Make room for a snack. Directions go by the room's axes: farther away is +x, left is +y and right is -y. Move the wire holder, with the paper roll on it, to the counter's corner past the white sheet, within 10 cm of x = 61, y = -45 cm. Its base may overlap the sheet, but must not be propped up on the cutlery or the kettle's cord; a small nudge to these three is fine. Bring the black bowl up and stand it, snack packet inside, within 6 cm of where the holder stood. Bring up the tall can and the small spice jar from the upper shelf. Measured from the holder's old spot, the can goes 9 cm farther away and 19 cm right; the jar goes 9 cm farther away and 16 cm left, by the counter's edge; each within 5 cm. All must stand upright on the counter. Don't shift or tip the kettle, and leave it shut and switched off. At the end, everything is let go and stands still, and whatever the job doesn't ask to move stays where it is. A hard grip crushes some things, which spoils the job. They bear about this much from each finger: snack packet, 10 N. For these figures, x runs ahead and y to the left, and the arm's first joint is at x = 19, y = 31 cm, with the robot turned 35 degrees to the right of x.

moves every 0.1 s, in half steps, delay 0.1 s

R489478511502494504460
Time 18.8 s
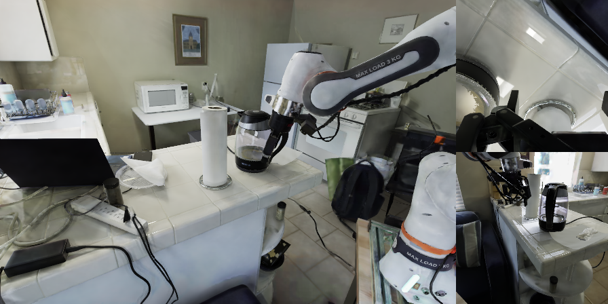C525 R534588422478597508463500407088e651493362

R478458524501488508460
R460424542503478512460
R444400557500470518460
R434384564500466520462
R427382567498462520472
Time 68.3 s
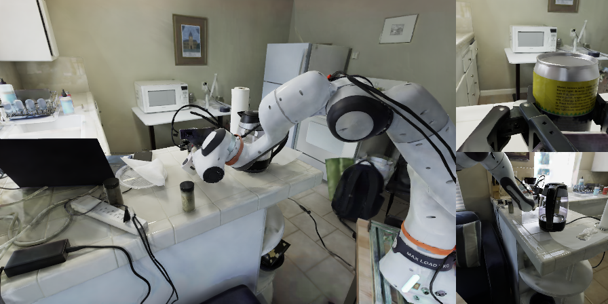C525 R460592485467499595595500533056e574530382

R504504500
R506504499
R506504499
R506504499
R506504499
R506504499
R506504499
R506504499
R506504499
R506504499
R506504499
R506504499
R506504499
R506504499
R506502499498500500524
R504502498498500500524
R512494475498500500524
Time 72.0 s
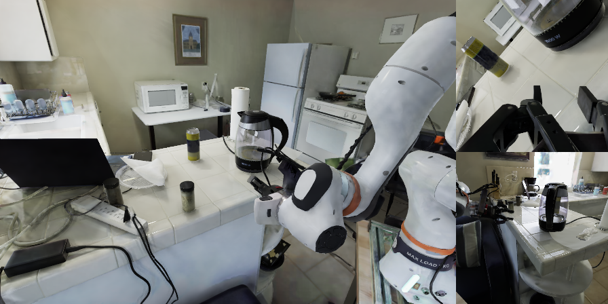C525 R526605410470523593570572505044e618496363

R592608440474526538500
R580630457471528535500
R571652467469528533500
R558670483465530529500
R549682497465530527500
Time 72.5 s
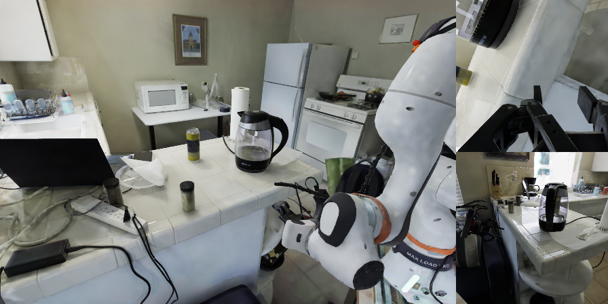C525 R545627400475534591552584483044e613498358

R539688512464532523500
R528692527464530521500
R512696541466530521500
R503698551466528521500
R499704556468528521500e346638537
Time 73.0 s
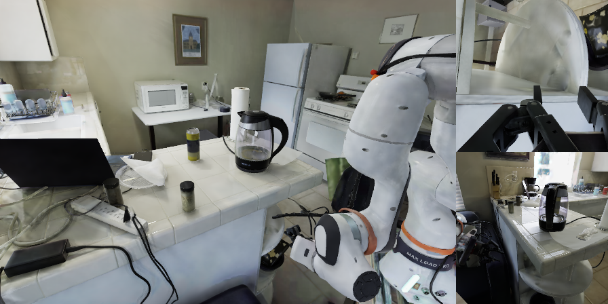C525 R558658401483551584536583457044e594509357

R498706560470528521500e353652546
R498710564472528521500
R498714566472528521500
R493714572473528526500
R491714575477528528500
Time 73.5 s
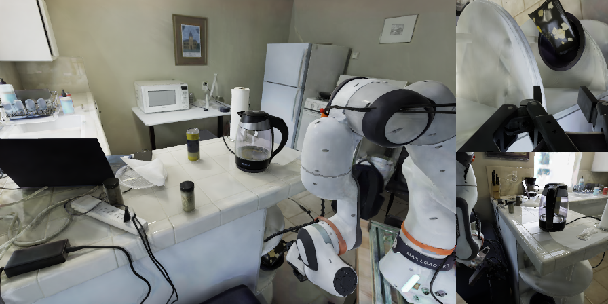C525 R564690409488566575518575437044e573530365

R486712587481526532500
R479710596484524537500
R470698604489518547500
R461688611495512556500
R456660606500502564500
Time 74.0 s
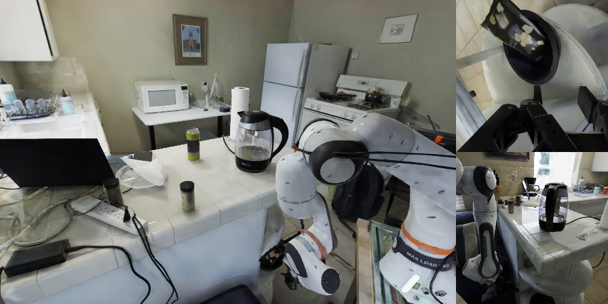C525 R564721422483572568492567427044e562559378

R455638596502492566500e511680555
R459606576500486560500e518652546
R462580563499482554500
R469552549501486536500
R472532540504492522500
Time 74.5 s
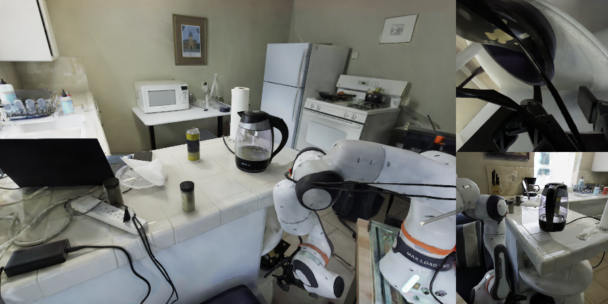C525 R560740432455563564472558423044e563583387

R475518532505494511500
R473512528505496507500
R477510528506496505500
R481510526508496505500
R488510525506496503500
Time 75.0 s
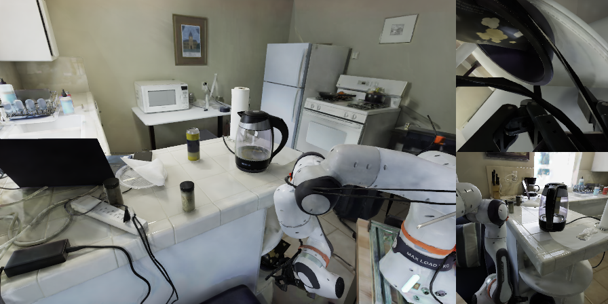C525 R558741434450560563469556423044e564587388

R494510518504496500500e505518507
R499508508
R500504502
hold
hold
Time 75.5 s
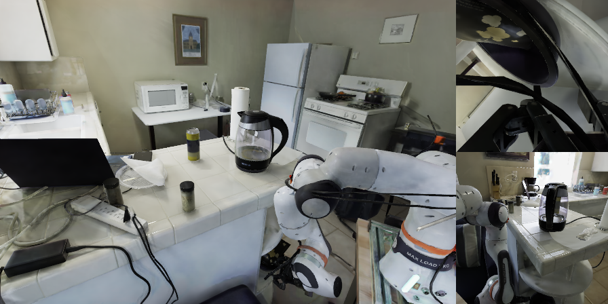C525 R557743437448558563470557423044e564590389

R500496500
R500496500
R500496500
R500496500
R500496500
R500496500
R500496500
R500496500
R500496498
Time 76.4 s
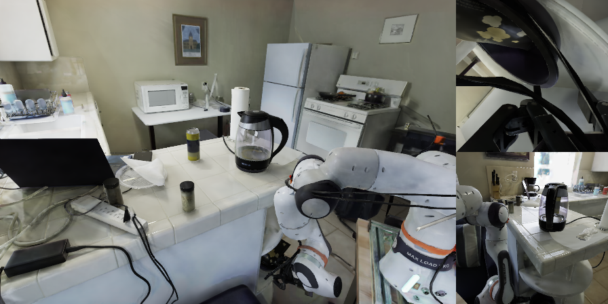C525 R557743437449558563471557423044e564590389

R500496498
R500496498
R500496498
R502498498
R504498498
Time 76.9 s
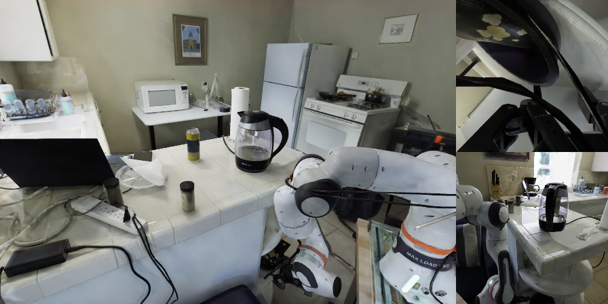C525 R557743437449558563470557424044e564589389

R504498498
hold
hold
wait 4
R488518519504494504500
R476536538507488509500
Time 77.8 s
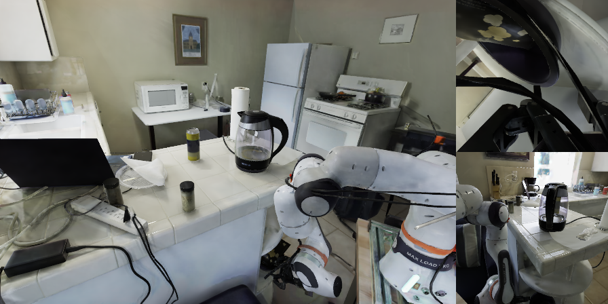C525 R557743437449558563471557423044e564590390

R462554557507488511500
R457572570507488511500e534590527
R458574564505492509500e536588528
R462572557503494506500
R476558536
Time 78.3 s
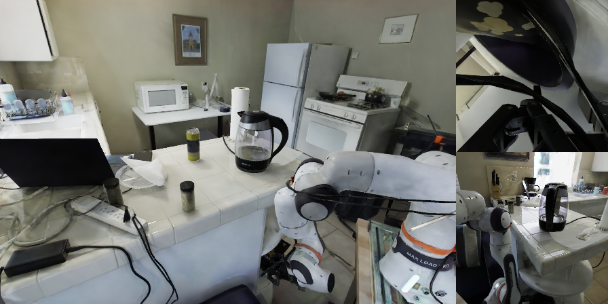C525 R550747446442553562472558424044e567596393

R484546519
R491538505
R496532502
R498528500
R498526500
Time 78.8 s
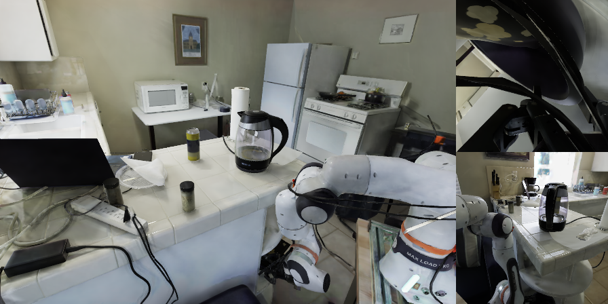C525 R548751449441551562472559424044e569600395

R498522500
R498516502
R498508500
hold
hold
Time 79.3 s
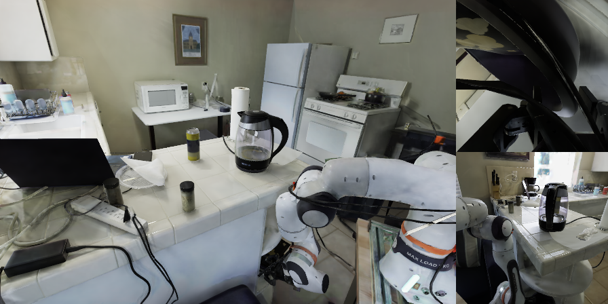C525 R548754449441552561473559424044e570603395

R498496498
R500496500
R502496500
R502496502
R502496500
R502496500
R502496500
R502496500
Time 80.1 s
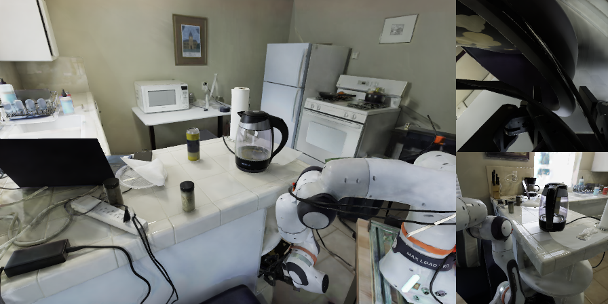C525 R547754449440552561474559424044e570603394

R502496500
R502496500
R502496500
R502496500
R502496500
R502496500
R502496502500502500480
R500496502500502500480
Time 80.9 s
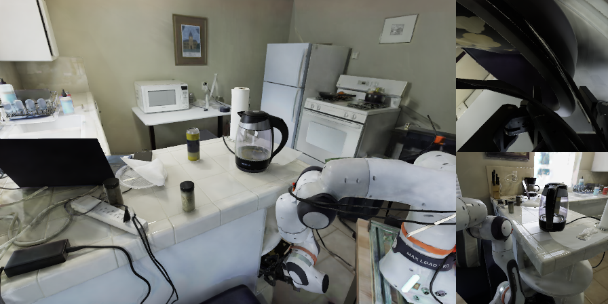C525 R548754449440552561473558423043e570603394

R500498502500502500478
R500498500500502500489
R502500500500500500492
hold
R500502498500500500492
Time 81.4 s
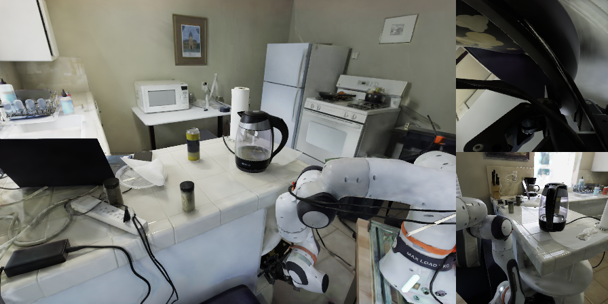C525 R548753449441552561473558424017e570603394

hold
R498502500500500500486
R498502500500500500486
R498502500500500500486
R498500498
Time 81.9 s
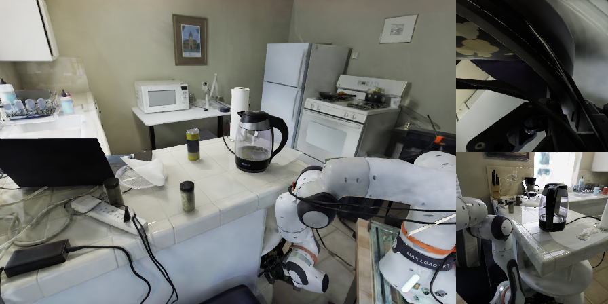C525 R548753449441552561473558424015e570603394

R498494498
R500488498
R500480500
R500472500
R500474500
R500478500
R500484498
R500490498
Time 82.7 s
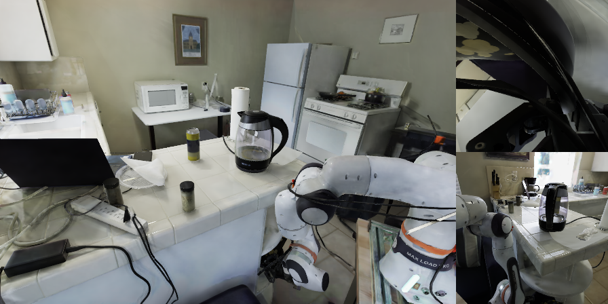C525 R548751449441553561472558424014e569600394

R500492498
R498494498
R498494498
R496494500
R498494500
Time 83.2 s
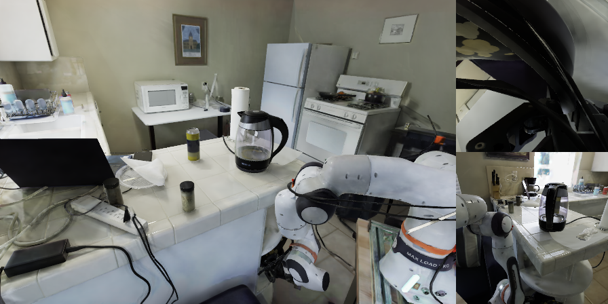C525 R548750449442553561473558423014e569599394

R498496502
hold
hold
hold
hold
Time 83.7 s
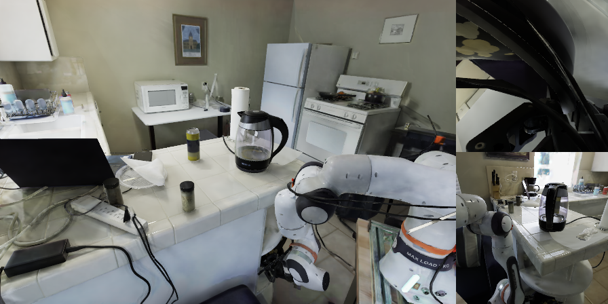C525 R548750449441553561472558424014e568599394

hold
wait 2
R516494479500504500490
R534486461500508500490
R552462435498528500490
R566438416498546500490
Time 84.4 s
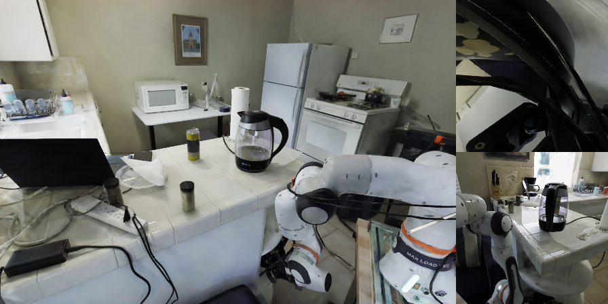C525 R550749447442552562471558424014e568598393

R563412408498566500490
R555394407498576498490e487386531
R544384418498580496490e498382546
R541382430498584496490
R538378437496584496490
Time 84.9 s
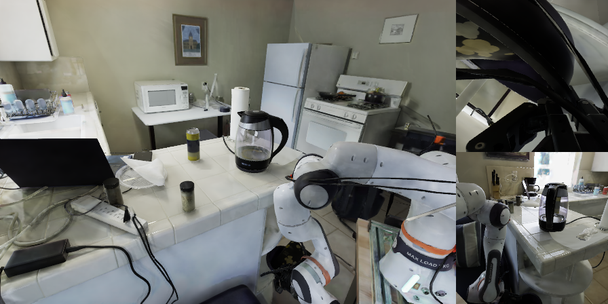C525 R560736429470552580441556441014e565585392

R534376435496584496490
R516372417494570495490
R497372403494556497490
R472378393494526497490
R454386391494506497490
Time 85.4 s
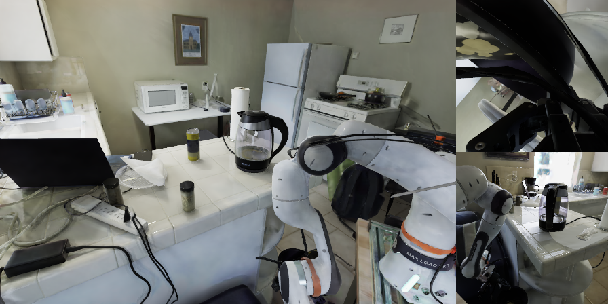C525 R562714414506552585421555472014e565567396

R436398391494480497490
R424406394496464496490
R417398400498456496490
R413390403498454498490
R412372411498460498490
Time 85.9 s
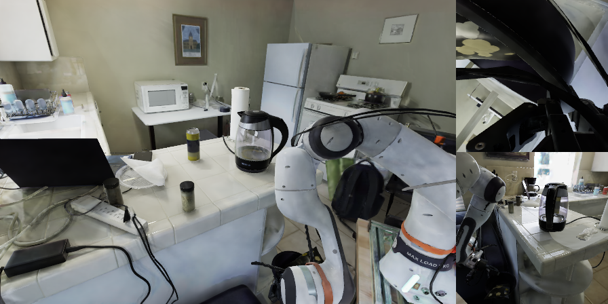C525 R550697393494554584426554460014e565553388

R413358419498464498490e541370448
R420344432498474498490e557360455
R431336439500482498490
R441330442498490498490
R447328445496494496490
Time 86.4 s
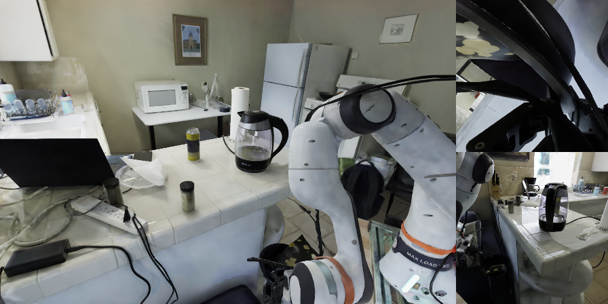C525 R536673378477553582434553447014e571534379

R453326449494500495490
R456326456492502495490
R455326464492504495490e622380461
R455328470492504495490e629388456
R448326477492502497490
